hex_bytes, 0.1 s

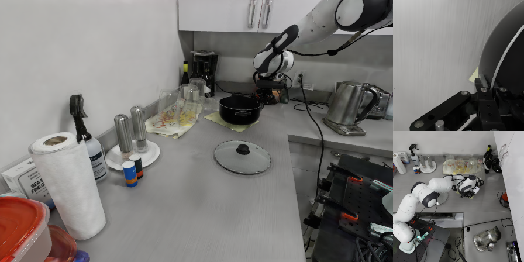R 378 395 1027, -2 100 0, -97 -2 23, 4. Camera 501, 1 47 88, 100 -2 0

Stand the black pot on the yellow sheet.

8067FA81D800800800FFA
